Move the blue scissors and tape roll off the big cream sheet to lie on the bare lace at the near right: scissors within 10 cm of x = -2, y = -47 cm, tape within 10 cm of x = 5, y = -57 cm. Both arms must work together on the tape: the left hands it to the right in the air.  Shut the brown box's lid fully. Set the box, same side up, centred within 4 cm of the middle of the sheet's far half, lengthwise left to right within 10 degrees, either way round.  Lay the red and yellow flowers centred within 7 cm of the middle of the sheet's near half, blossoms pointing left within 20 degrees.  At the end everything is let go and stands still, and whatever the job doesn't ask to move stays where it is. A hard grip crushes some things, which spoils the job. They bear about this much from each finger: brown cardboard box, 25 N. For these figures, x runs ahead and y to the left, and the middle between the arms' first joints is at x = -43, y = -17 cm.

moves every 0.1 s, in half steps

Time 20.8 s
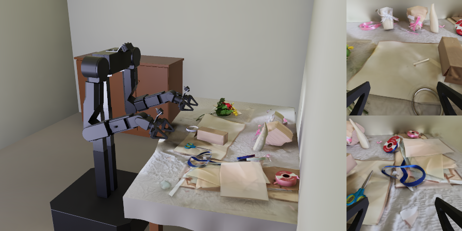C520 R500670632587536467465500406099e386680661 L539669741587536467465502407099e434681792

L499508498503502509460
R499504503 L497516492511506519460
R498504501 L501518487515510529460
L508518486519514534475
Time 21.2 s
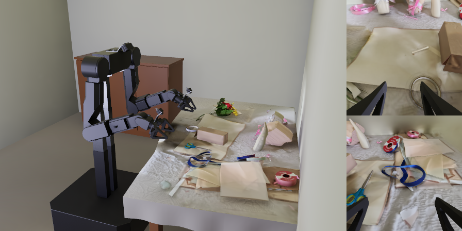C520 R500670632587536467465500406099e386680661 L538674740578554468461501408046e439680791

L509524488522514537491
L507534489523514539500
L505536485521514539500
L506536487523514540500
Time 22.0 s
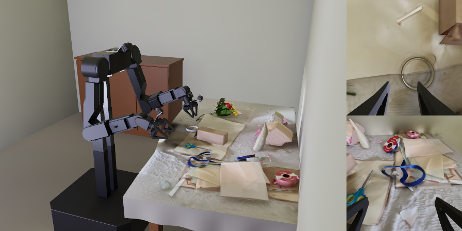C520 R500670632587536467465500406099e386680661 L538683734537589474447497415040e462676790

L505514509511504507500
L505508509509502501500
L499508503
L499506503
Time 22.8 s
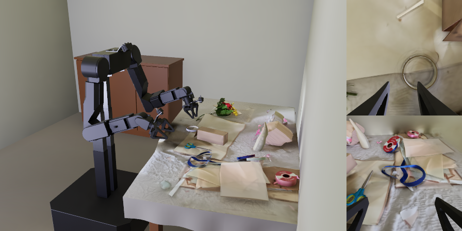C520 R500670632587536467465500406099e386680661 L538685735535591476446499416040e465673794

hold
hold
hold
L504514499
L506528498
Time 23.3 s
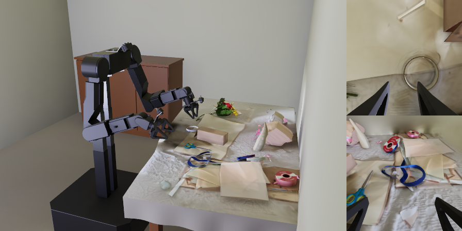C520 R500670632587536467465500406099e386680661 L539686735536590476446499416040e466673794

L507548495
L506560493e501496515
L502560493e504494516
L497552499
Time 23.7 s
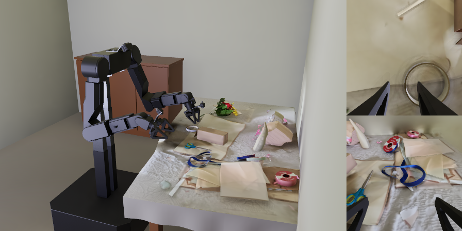C520 R500670632587536467465500406099e386680661 L541693734537590477446501416040e467672796

L499538498
L496530495
L496522495
L493516494e505494509
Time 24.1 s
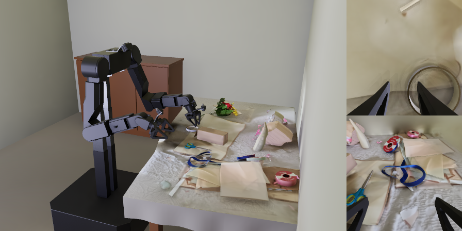C520 R500670632587536467465500406099e386680661 L543698734537590477447500415040e467672796

L493512494e504494511
L493508498
L496504500
L495504498
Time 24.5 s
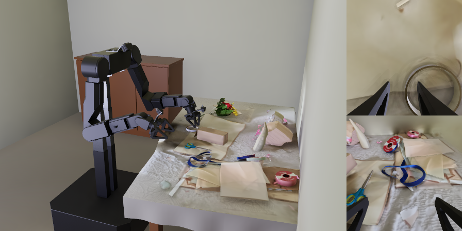C520 R500670632587536467465500406099e386680661 L542700734536591478446501416040e467671797

L495504498
L495504498
L497502497
hold
L497500499498500501460
L497500499498500501460
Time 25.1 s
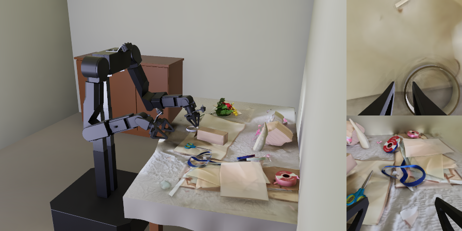C520 R500670632587536467465500406099e386680661 L542700733535591477446500416015e467671797

L500498500500500500475
L500498500500500500495
hold
hold
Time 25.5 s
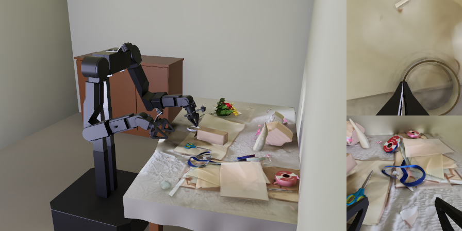C520 R500670632587536467465500406099e386680661 L542700733535591477446500416002e467671797

R510492509510494498460 L500470500497500499500
R518484519518486496460 L500442500496500500499
R530468523525480493460 L502404495475504501499
R542452523533474490477 L509376497454506502499
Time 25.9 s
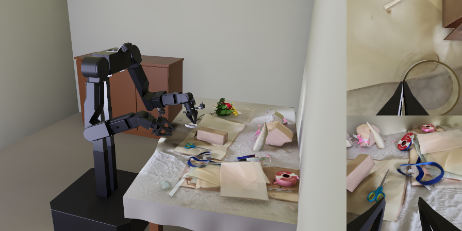C520 R504668640591538488479519404046e389680660 L538691731527589465444485419002e468671798

R547446519532474488493 L523370504451504499499e525472544
R544452516533476490500 L520382497449504500499e528470543
R542460521536474493500 L517408481454504502499
R544458522535474491500 L513426455451504505499
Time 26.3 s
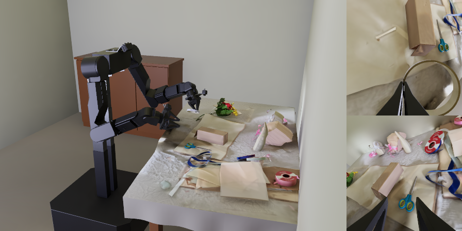C520 R512659648593531518501547412042e399679655 L541671729522572434443455432002e471667803

R546458521535474491500 L515444424447506507499e519502470
R545460524536474493500 L518464404446506509499e523504458
R548462525536474493500 L517484406454508513499
R550460531540474492500 L512488393449510517499
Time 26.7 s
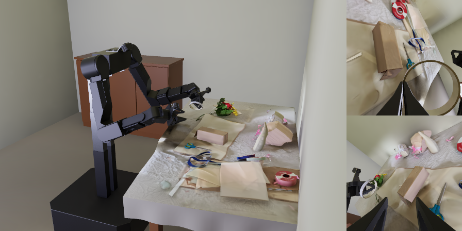C520 R520651654588517544522568430042e410677653 L544662711515542410442430458002e474668795

R551462535540472492500 L515484390446508516499
R548462533540472492500 L520484397448506515499
R550462533540472494500 L521484401448506515499
R549462535540472494500 L520484399449508517499
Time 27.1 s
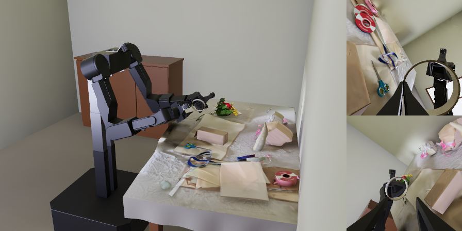C520 R528642662576496565539582459042e422675654 L546656691507506400446416492002e477670778

R546466532536476493500 L517490408455508517499
R540472528530480495500 L517494419461506516499
R530482519522486496500e535484496 L513500444473504514499
R521484511514492497500e521486488 L510504458483502511499
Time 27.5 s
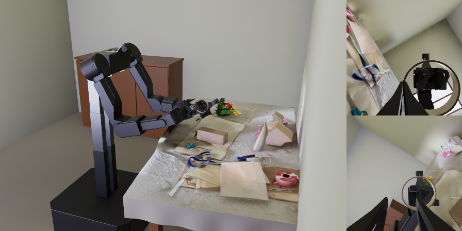C520 R534637667567479571546587482042e431672656 L548654678503482402452414514002e480667764

R512496510503494501500 L505500479491500505499
R504496500 L504500488e507494495
R503496497 L502496495e506496500
R501496497 L499498496
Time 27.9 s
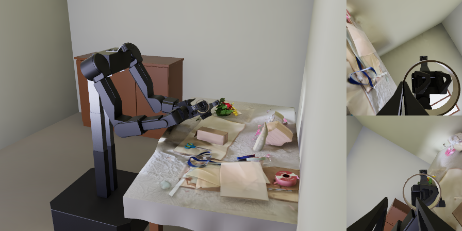C520 R535637668566478572546587484042e432672655 L549654676504478402454413517002e481667763

R501496497 L499500496
R501496497 L499498496
R501494497 L499498496
R501496497 L499498496
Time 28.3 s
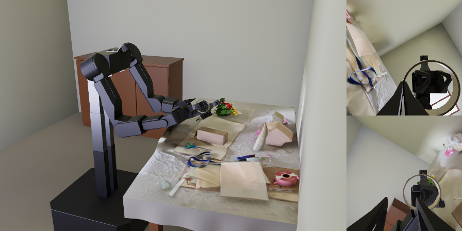C520 R535637668566479572546587483042e432671655 L549654676504478402454413517002e481667763

hold
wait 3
R506500511
R510500522
R517498541
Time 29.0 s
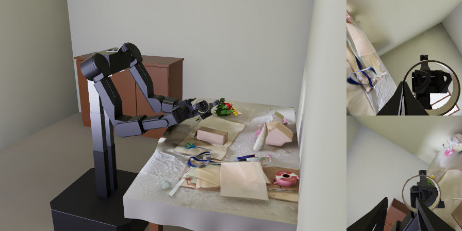C520 R536637669566480572546587482042e433671655 L549653676504479402453413517002e481667763

R522498554
R522494560e516496515
R520494554e513496506
R511498536
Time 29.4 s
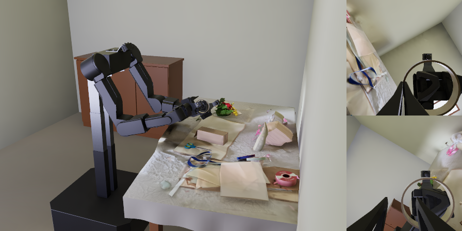C520 R540637677566479572546587483042e435671656 L549653676504479402453413517002e481667763

R508500523
R505500513
R503500514e502498499
R502496512
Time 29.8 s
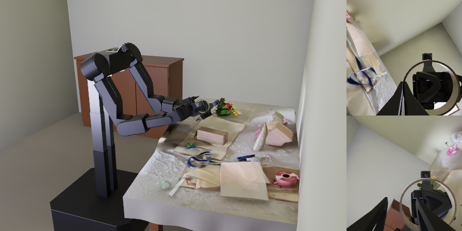C520 R541637679566479572546587483042e436670656 L549653676504479402453413517002e481667763

R500498511
hold
hold
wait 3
R500496500501500497460
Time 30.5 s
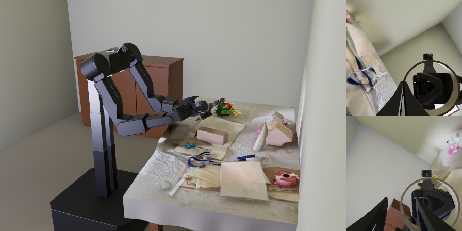C520 R541637680566479573546587483034e436670656 L549653676504479402453413517002e481667763

R500496500501500497460
R502498499500500500473
R502500499500500500493e499498492
hold
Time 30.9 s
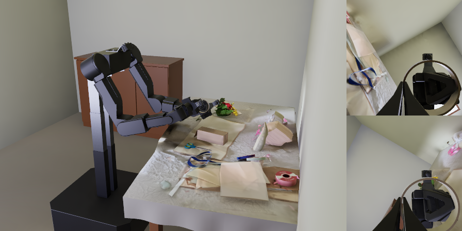C520 R541637680566479572547587483003e436670656 L549653676504478402453413517002e481667762

hold
hold
hold
hold
hold
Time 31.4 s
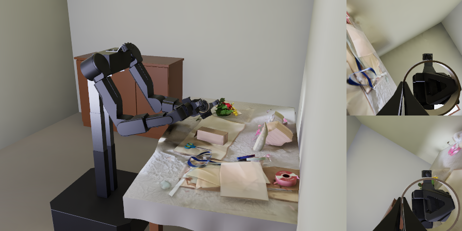C520 R541637680566479572547587483003e436670656 L549653676504478402453413517002e481666762

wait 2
L500500500500500500539
L500500500500500500539
L500500500500500500529
R498506501 L500500500500500500509
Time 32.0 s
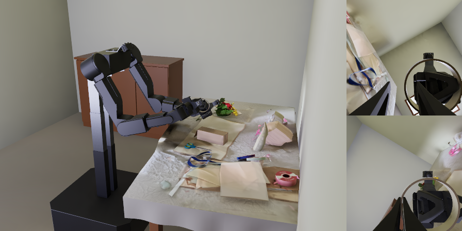C520 R541636680565478573547586483003e436670655 L549653676504478402453413517038e481666763

R497506499
R498506501
R498506501
R488508473497502503498 L506502523504500499500
R476510445496502506498 L512504545508498497500
R455526408478510515498 L511512558523492492500
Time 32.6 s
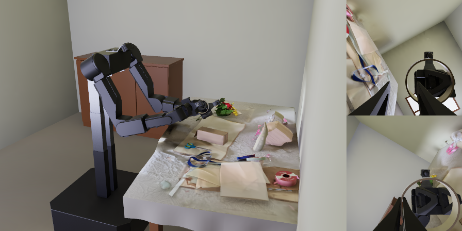C520 R539637675566484573544588480003e433669651 L550655679504484401454412512038e481667765

R442544387460516525498 L499518562537488484500
R426556386452518531498 L483518551542488480500
R428552392453518530498 L477510542541490479500
R429544400455516527498 L477502536541492479500
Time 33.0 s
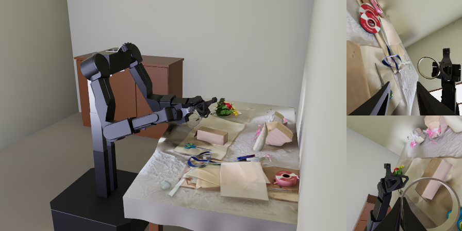C520 R527650652574522564519584449003e420667634 L549663688512515402447417481038e478669776

R431546400453516528498 L480502537541492479500
R429550400453514530498 L478504538539492479500
R431554404454514532498 L476510539540492481500
R432558408455514534498 L475512537542492482500
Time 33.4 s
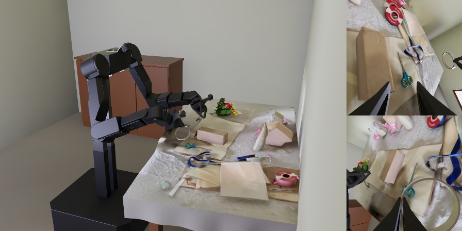C520 R515660630572556541494564423003e408660621 L546668696522544413443434452038e476670784

R431560410455512534498 L477510536542492482500
R430558408455512534498 L476506532540492481500
R429560407455514534498e450444444 L476510534540492481500
R431560406455514534498e457442448 L474514533541494483500
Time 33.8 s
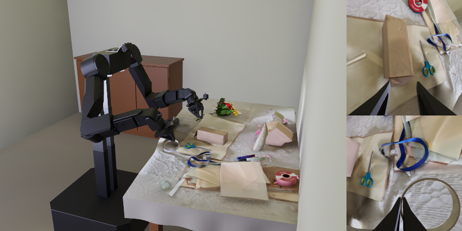C520 R502671610558581511472532409003e399651611 L543674703534566433442459430038e476669788

R429562405454514536498 L476516532541494485500
R439576422463512533498 L478520532541494485500
R447596436472510529498 L478528532541494485500
R463614463486508520498 L482552526536494487500
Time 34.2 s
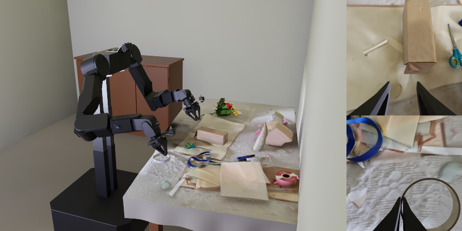C520 R493684595543589485462503408003e395646606 L540680710545579459445488418038e476669790

R476618486495504510498 L486570520530496489500
R485594499500502506498 L491574512520498497500e494502507
R490576512505500507498 L500576504510498503500e495502504
R495546510 L507554506
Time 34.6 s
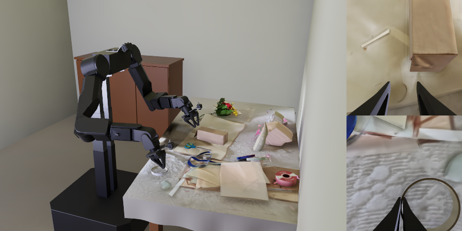C520 R491698593541590483461500408003e394648608 L540691711550581468446500416038e475669790

R494532507 L503542509
R496522508 L498524505
R496518512 L495514504
R497516514 L494508502
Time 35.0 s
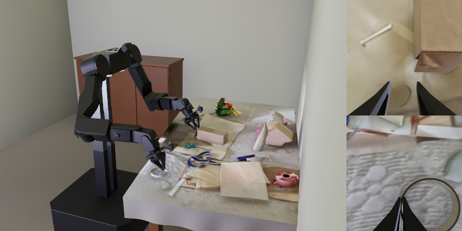C520 R491699592540590483461500408003e394649608 L541694711549581469447500415038e475670790

R496516512 L496506501
R497516514 L496506501
R497512510 L496506501
R499506503 L496506501
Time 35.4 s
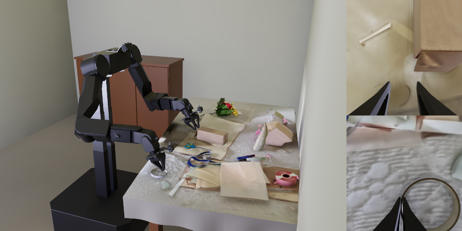C520 R491701594540590483461500408003e395649609 L540695711549582469447500415038e474670790

L498504501
hold
hold
hold
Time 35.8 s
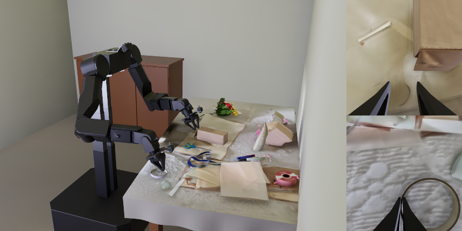C520 R491701593540590483461500408003e395649609 L540695711549582469447500415038e474670790

R501500502500500500528 L509502495500502500540
R501500502500500500528 L516504490500502500540
R501500502502500499521 L527506486500500500540
L533500475499502498524
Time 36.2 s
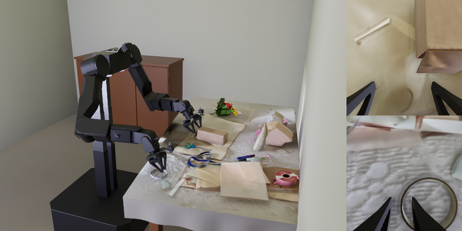C520 R491701594540590483461500408029e395649609 L542698711548583470446500416087e475669789

R500474500 L535494472499500498512
R501448502 L526494467
R512410526495500487500 L519494470
R518382542489500476500 L518494474
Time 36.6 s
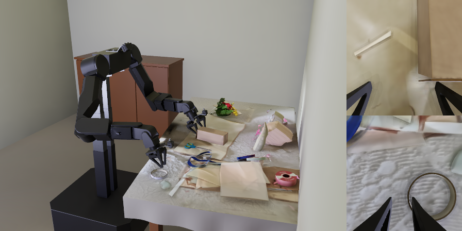C520 R491694598540590483459501409029e394649609 L548699709548583470446501416094e479668786

R516386556486496473500 L514492480
R510410562489494476500 L508492480
R506438547494496483500 L504492482
R505452532498496488500 L502490482
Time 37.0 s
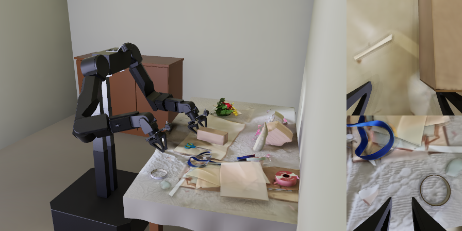C520 R492679606551583477460500408029e392650609 L549699708548583470446501416094e480667785

R504472518500498494500 L500488483
R503484509 L501488485
R501490504 L500488483
R501490504 L500488483
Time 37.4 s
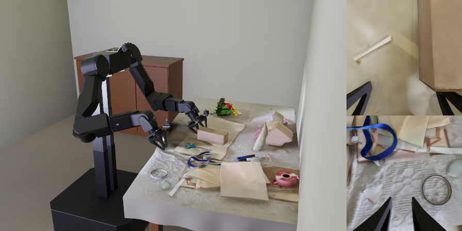C520 R493678607552583478460500408029e392650609 L549699707548583470446500416094e480667784

R501490504 L500490487
R501490504 L500494494
R501492502
R500494500
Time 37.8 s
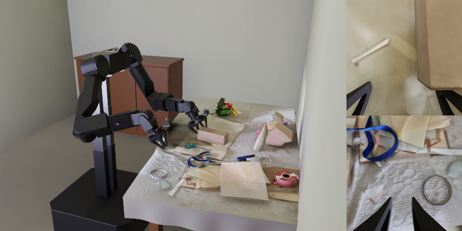C520 R493677608553582478461500408029e392650609 L549698706548582469446500416094e481667783

hold
hold
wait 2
L496486500
L489474500
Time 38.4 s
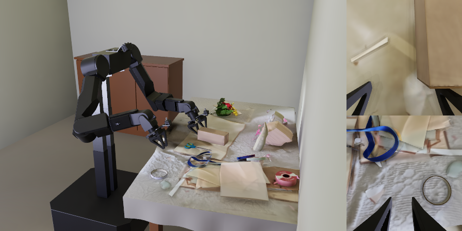C520 R493677608553582478461501408029e392650609 L548698706547583470446500416094e481667783

L487438499503498497500
L487412500509498497500
L503398473517500494500
L518400455524500491500
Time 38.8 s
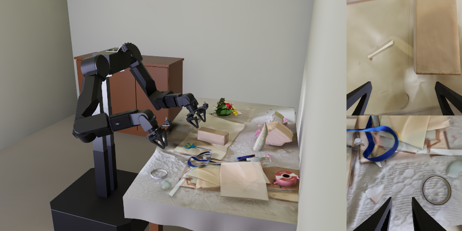C520 R493677608553582478461501408029e392650609 L547683705547586481448510415094e486663778

L521440418528500496500
L524488404532498499500
L521524418534496505500
L520528437531494503500
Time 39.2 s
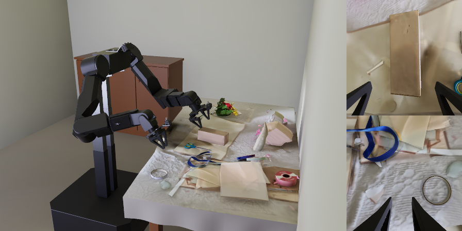C520 R493677608553582478461501408029e392650609 L550676686549587496447526419094e496653758

L522522466524492502500
L516518479518494502500e518462457
L510516498511496502500e513478484
L507514508507498502500
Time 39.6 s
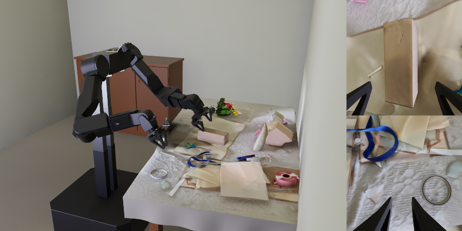C520 R493677608553582478461501408029e392650609 L552678681549587505449533421094e499647749

L503512509
L501510508
L501510508
L500510506
L500508506
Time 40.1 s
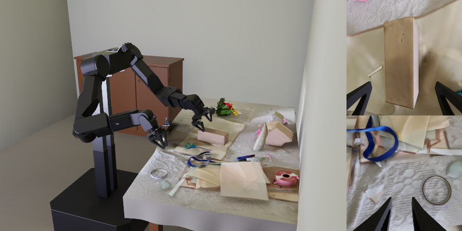C520 R493677608553582478461501408029e392650609 L553678681548587506449534421094e499647749

L501504504
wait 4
L508512504
L517526506500498500500
L523540511
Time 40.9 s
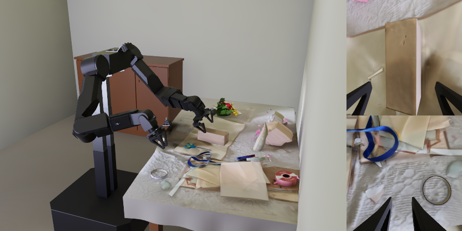C520 R493677608553582478461501408029e392650609 L555680682550586506450535421094e499647749

L522546509
L519542506
L516538503
L513530501e508486493
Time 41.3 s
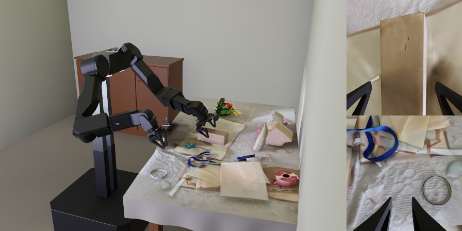C520 R493677608553582478461501408029e392650609 L559690683548587506450533420094e499647748

L510528503e510486492
L515512505
L513508506
L507502502
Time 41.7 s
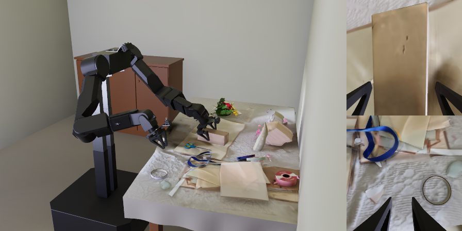C520 R493677608553582478461501408029e392650609 L560693684548587507450534420094e499646748

hold
L502494495
L500494496
L500496496
L500496496
L500496496
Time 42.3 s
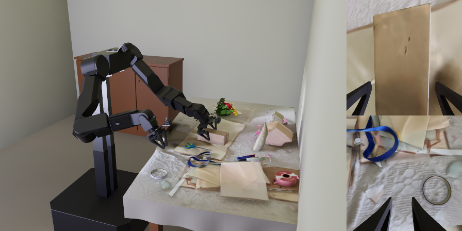C520 R493677608553582478461501408029e392650609 L561693684548587507450534420094e500645747

L499498498
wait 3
L499500498500498500495
L497500499500498500495
L499500498500500500494
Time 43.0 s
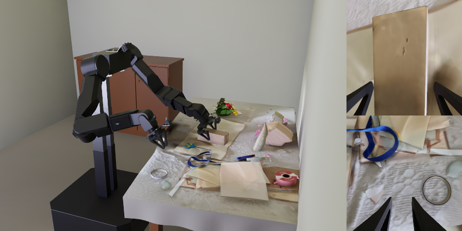C520 R493677608553582478461501408029e392650609 L561693683548587507450534420089e500645747

L501500502500500500494
L501500504500500500494
L501500504500500500494
L501500504500498500494
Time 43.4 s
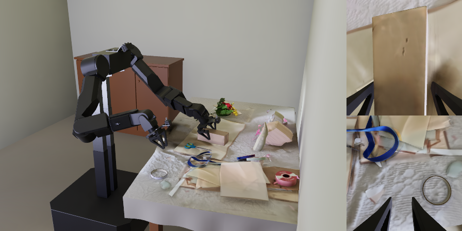C520 R493677608553582478461501408029e392650609 L561693683548587507450534420080e500645747

L501500504500498500494
L501500502500500500494
L501500502500500500494
L501500502500500500494
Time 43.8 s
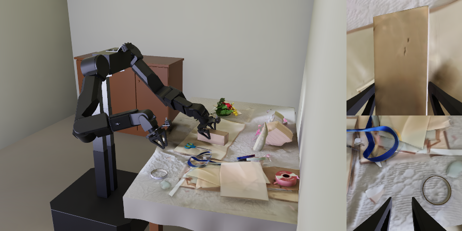C520 R493677608553582478461501408029e392650609 L561693683548587507451534420072e500645747

L501500502500500500494
L501500502500500500495
L500500500500500500495
L500490500500500500507
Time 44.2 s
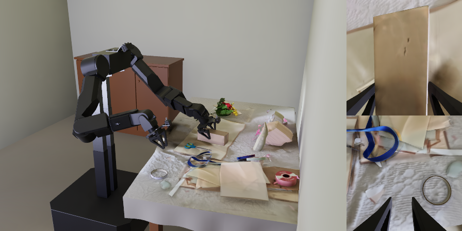C520 R493677608553582478461501408029e392650609 L560693683548588507451534420072e500645748

L500478500
L504456499499520498500
L512434498499540496500
L528440511497548492500
